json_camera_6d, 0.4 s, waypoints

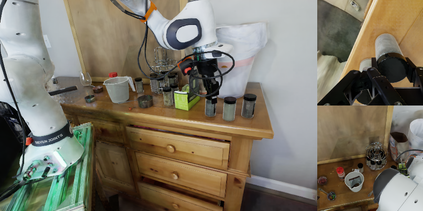R 215 -28 655, 28 86 43, -2 -44 90, 44. Camera 373, -11 -89 -44
{"arm": {"position": [0.215, -0.028, 0.655], "rotation": [-0.961, 0.255, 0.108, -0.017, -0.444, 0.896], "gripper": 0.044}}

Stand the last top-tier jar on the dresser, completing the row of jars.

{"arm": {"position": [0.212, -0.025, 0.656], "rotation": [-0.962, 0.251, 0.107, -0.016, -0.443, 0.896], "gripper": 0.004}}
